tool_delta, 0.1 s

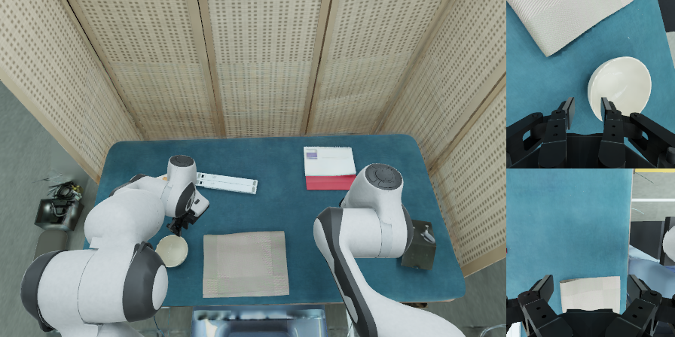R 240 856 277, 0 100 -2, 0 -2 -100, 85. L -277 1068 367, -17 94 -30, -46 -35 -81, 32. Camera 1170, -2 87 50, 100 2 0

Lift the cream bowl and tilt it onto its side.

L500502523500500500499
